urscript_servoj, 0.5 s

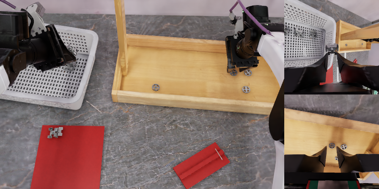R joints 1 136 115 -47 0 -4, 520 -288 33, 39 4 -92, 10 -99 1, 36. L joints -4 95 77 -26 16 -23, 438 219 178, 67 -32 -67, 4 -89 46, 31. Camera -23 -3 841, 47 2 -88, 3 -100 0
servoj([0.0133, 2.3678, 2.0055, -0.8181, 0.0003, -0.0744]) # right
rq_move(148) # right
servoj([-0.0612, 1.6572, 1.3499, -0.4494, 0.2806, -0.4054]) # left
rq_move(162) # left

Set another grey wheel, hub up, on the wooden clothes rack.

servoj([0.0141, 2.3556, 2.0001, -0.8188, 0.0004, -0.0706]) # right
rq_move(146) # right
servoj([-0.0134, 1.8087, 1.4542, -0.5749, 0.1874, -0.0814]) # left
rq_move(255) # left
